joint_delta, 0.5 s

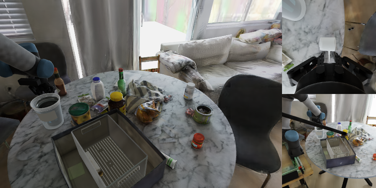R joints -157 -69 118 -140 -90 -190, 418 322 29, 1 0 -100, -55 84 0, 32. Camera 138 -516 557, 68 47 -57, 58 -82 2

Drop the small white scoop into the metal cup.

R500502501500498500468
